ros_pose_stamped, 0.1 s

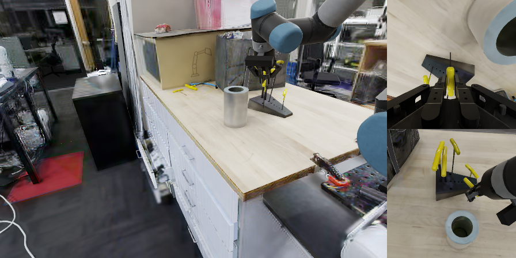R 572 -28 182, 26 -35 -90, 80 59 0, 12. Camera -100 571 440, 82 -33 -48, -40 -91 -7
pose: {position: {x: 0.5721, y: -0.0278, z: 0.1823}, orientation: {x: 0.439, y: 0.870, z: -0.102, w: 0.200}}
gripper: {position: 0.0123}

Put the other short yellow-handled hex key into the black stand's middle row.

pose: {position: {x: 0.5905, y: -0.0965, z: 0.1744}, orientation: {x: 0.438, y: 0.870, z: -0.102, w: 0.200}}
gripper: {position: 0.0001}
